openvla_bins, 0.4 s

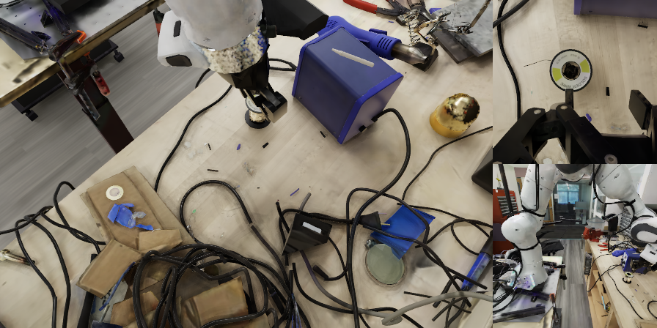R 22 -102 553, 22 26 94, 63 70 -34, 59. Camera 555, 0 -45 -89

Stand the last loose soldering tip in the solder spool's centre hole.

128 128 128 128 128 128 173
